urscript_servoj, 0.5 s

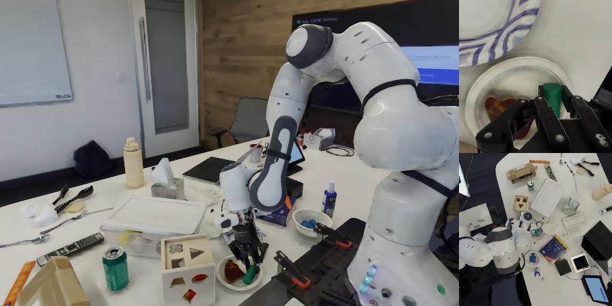R joints -27 51 22 -134 -58 154 -61, 337 43 23, -29 -5 -95, -90 -31 30, 29. Camera -98 565 661, 69 -64 -34, -67 -74 2
servoj([-0.4743, 0.8943, 0.3774, -2.3338, -1.0198, 2.6811, -1.0631])
rq_move(170)

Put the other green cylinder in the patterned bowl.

servoj([-0.5599, 0.8062, 0.4573, -2.3722, -0.9474, 2.6444, -1.0936])
rq_move(255)
